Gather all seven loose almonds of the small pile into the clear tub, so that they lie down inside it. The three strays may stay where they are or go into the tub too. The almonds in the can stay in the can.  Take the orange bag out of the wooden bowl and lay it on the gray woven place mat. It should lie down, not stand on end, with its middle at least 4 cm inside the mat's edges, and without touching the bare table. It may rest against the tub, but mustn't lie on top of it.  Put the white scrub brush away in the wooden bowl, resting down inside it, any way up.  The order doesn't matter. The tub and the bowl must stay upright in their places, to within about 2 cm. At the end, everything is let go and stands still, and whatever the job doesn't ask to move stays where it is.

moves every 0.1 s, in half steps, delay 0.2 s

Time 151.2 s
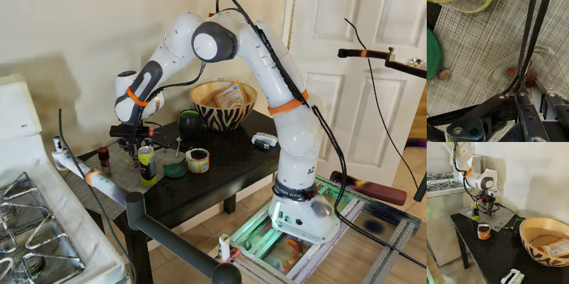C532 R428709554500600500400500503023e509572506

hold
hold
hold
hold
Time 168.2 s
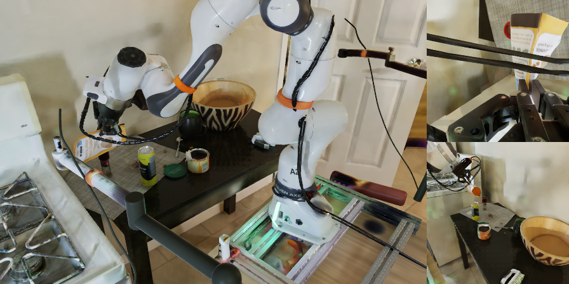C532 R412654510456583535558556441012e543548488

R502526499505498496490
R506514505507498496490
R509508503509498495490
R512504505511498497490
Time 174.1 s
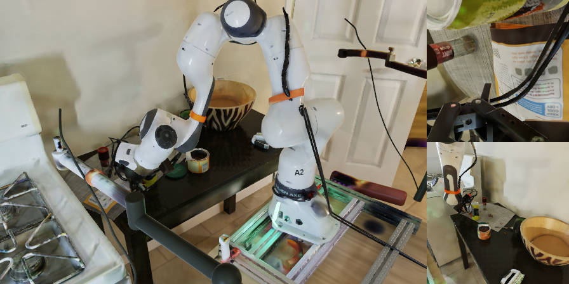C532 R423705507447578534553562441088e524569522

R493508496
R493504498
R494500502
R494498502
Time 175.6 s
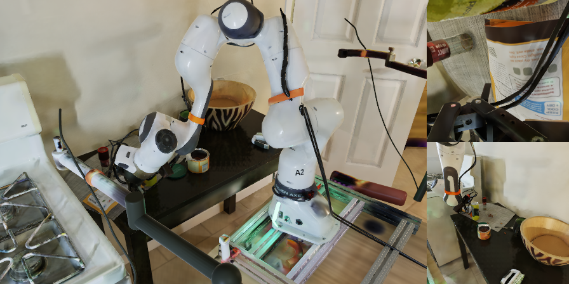C532 R423707504448579533552560439088e523569521

R539390511496500487500
R543374531495502485500
R549372546497504482500
R554390548497506482500
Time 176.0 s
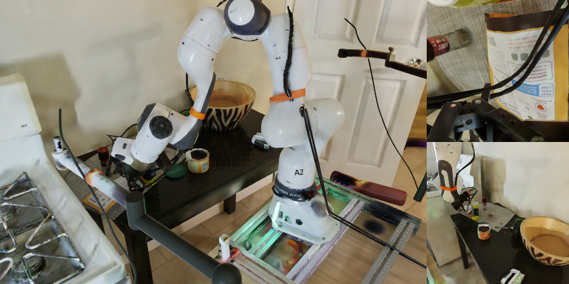C532 R424697503453584528555553435088e528562516

R557408545497506482500
R558428539497506484500
R559444537497506484500
R561456536497508484500
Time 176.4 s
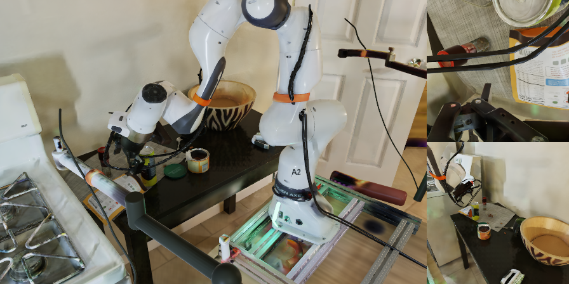C532 R427681509460588525556545431088e538553505

R562464538497510484500
R563468542500510485500
R564468546500510485500
R568464553499514484500
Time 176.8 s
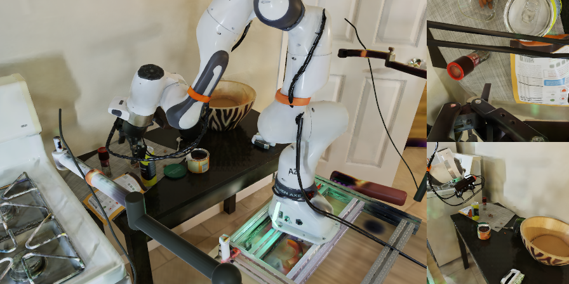C532 R431675513468592520556536425088e544548492

R572458558499516482500
R592454570491524476500
R610450582481532470500
R636452597472544469500
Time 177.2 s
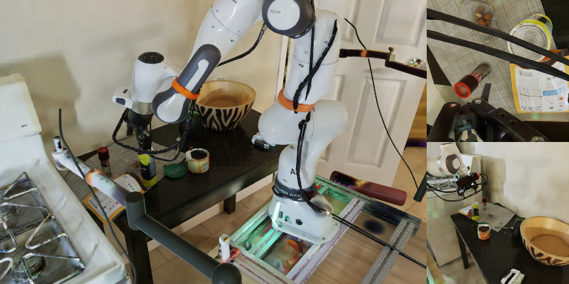C532 R439670520476595519552529419088e548546479

R652456603464552469500
R664472601466558477500
R669486597468562484500
R672504592477564492500
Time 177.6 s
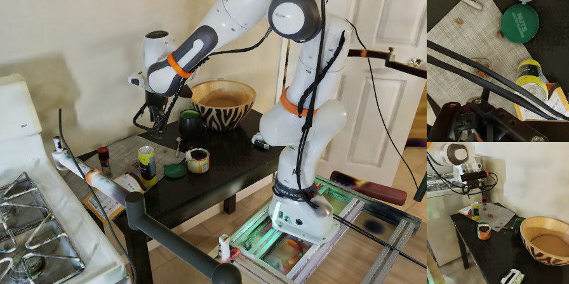C532 R459664538495599509532510406088e553545475

R677516589484568496500
R682528583491568498500
R684536576495570497500
R681542573498570499500
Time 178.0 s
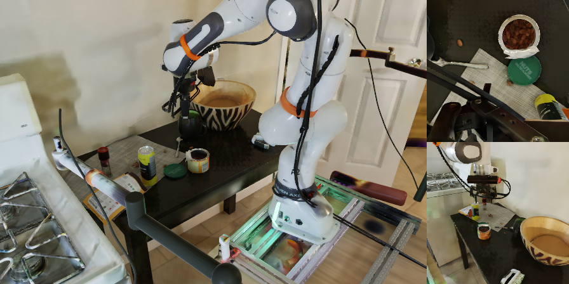C532 R483665555500600501501501400088e555545476

R677548576500570500500
R678556578501566502500
R679562580502562499500
R675574581500554500500
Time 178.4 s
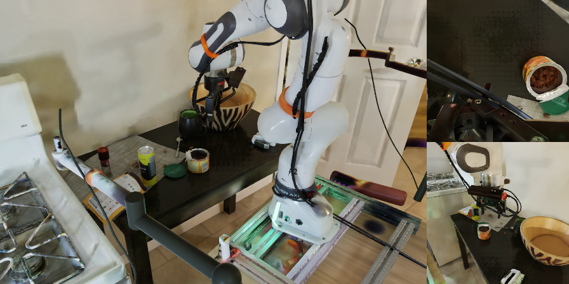C532 R509670568500600500467500406088e557545478

R668582581499548498500
R660594581498540499500
R654602583498532499500
R626602579498520501500
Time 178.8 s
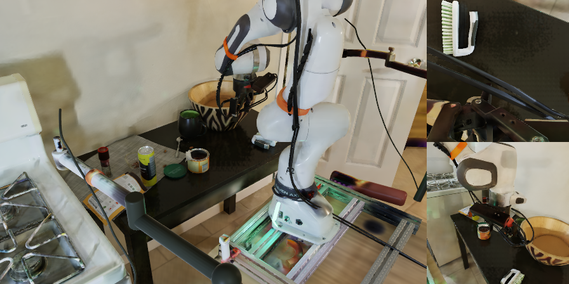C532 R535679581500600501445501417088e559545488

R600598576496512501500
R560584561496504501500
R532572551
R510552534
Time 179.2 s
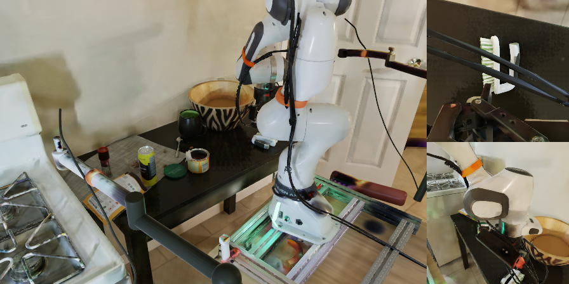C532 R553693592501600501437501422088e562548504

R501538525
R500522515
R502512508
R505506503
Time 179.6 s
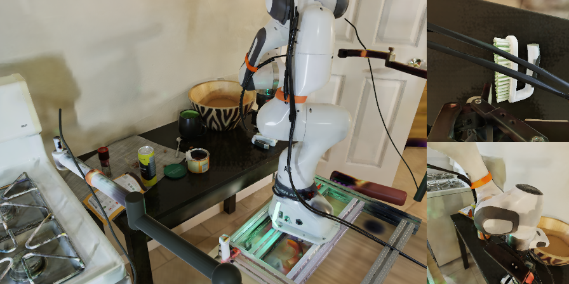C532 R554699596501600500438500421088e564551514

R504504501
R506502500
R504502501
hold
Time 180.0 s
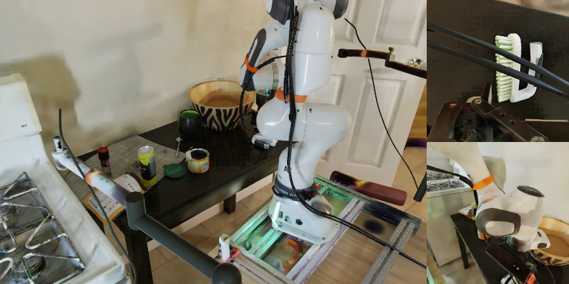C532 R554700596501600500438500422088e564552515

hold
hold
hold
hold
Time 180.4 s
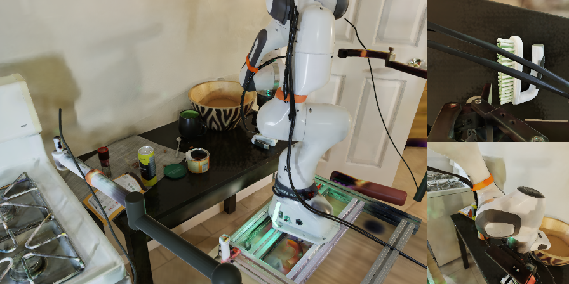C532 R554700596500600500438500422088e565552515

hold
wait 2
R506520500500496500500
R511538503500492500500
R511558503500492500500
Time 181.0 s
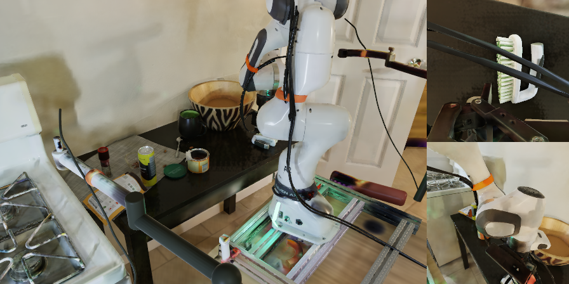C532 R554700597500600500438500422088e565552516

R509572502501494502500
R507572502
R506566505
R506550505
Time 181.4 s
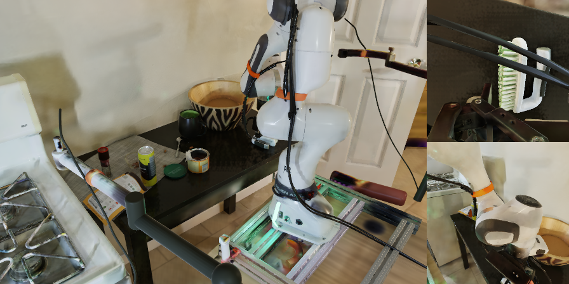C532 R555708596500600500440500420088e566555522

R506538507
R504522505
R504510505
R503502503
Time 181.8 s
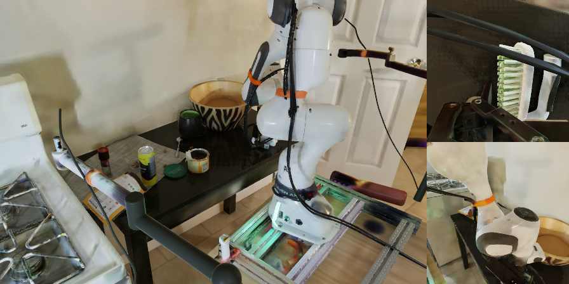C532 R555715597499600500440499420088e567559527

R505500503
R504498501499500498460
R504500499499500498460
R504500499499500498460
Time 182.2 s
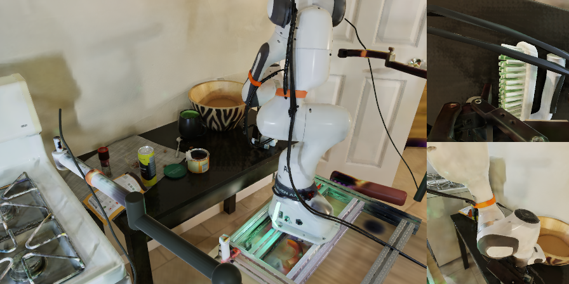C532 R555716597499600500440500420085e567559528

R502500499499498498460
R499498498499498498460
R499500496499500498460
R501500496498500499460
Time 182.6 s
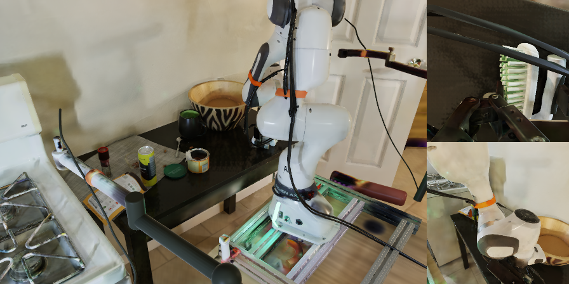C532 R556715597500600500441500419061e567559528

R501500496498500501460
hold
hold
hold
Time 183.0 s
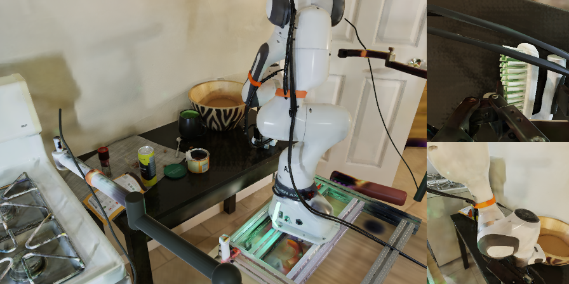C532 R556715597500600500441500420061e567559528

hold
hold
hold
hold
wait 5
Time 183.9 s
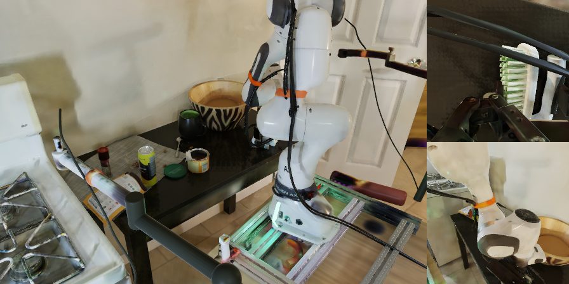C532 R556715597500600500441500420061e567559528

R505484494
R507468489
R506432492
R503396497
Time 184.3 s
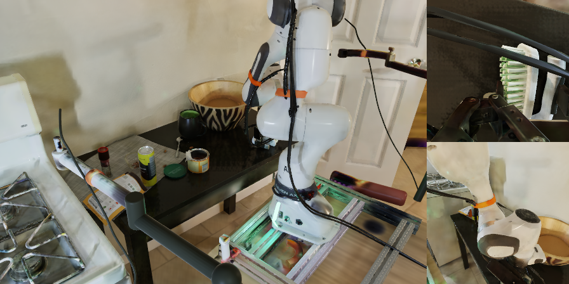C532 R556715596500600498441498419061e567558527

R502356499
R502332499508500498490
R503314495508500498490
R502306493508500498490
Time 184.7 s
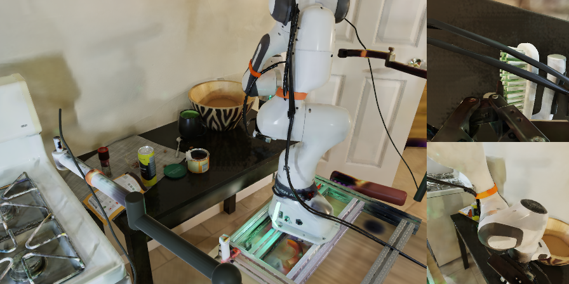C532 R556702597499600497441497420061e566553517

R489304505510500497490
R477306521511500497490
R446326556516500497490
R420346582518500499490
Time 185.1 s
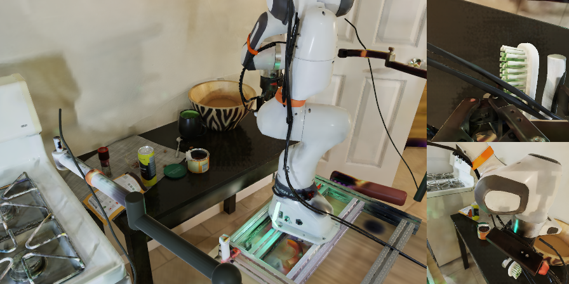C532 R556675597500600498441498419061e562546499

R393390609519502501490
R375426627519504501490
R371472641519506501490
R372508649520506498490
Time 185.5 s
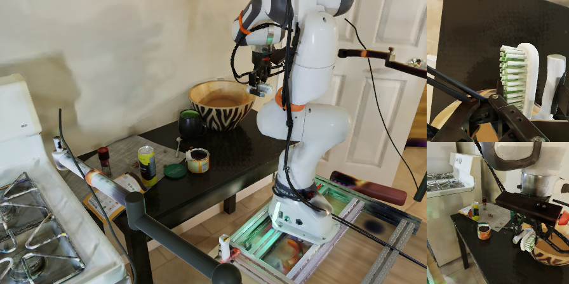C532 R543655607500600507443506418061e560546494

R382548650521506500490
R388574649521504502490
R404596631520504502490
R415606620518504503490e478566634
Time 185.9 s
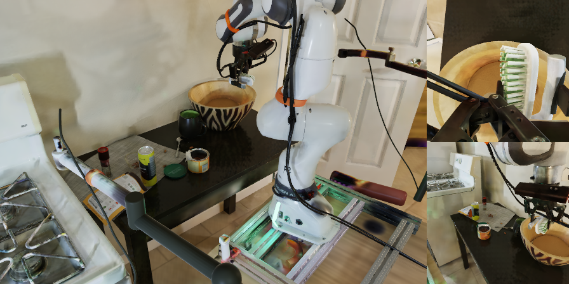C532 R526658623502599514443513419061e559549508

R428610601515504502490e471568617
R440608587515504500490
R452602571513504500490
R462596562513504500490
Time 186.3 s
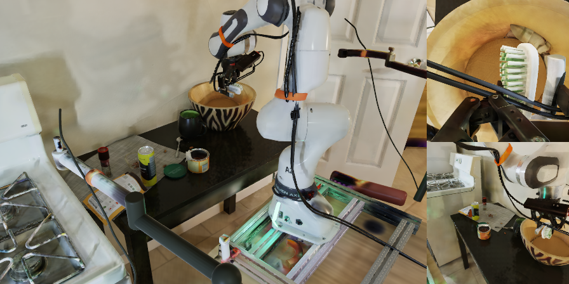C532 R517675633501598517442515420061e558557524

R472588554513504500490
R477582549513502500490
R479574542511502501490
R480566537511502501490
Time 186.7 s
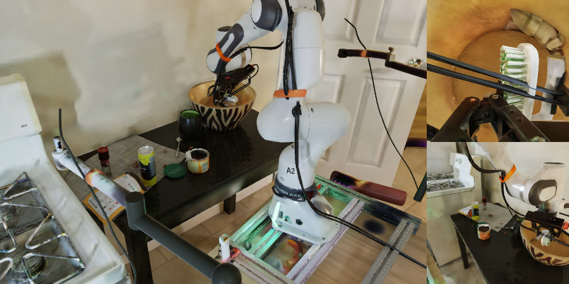C532 R514690637501598518441515420061e555564534

R481554535510502499490
R483546532512502498490
R482534530512500498490
R482526530513500500490
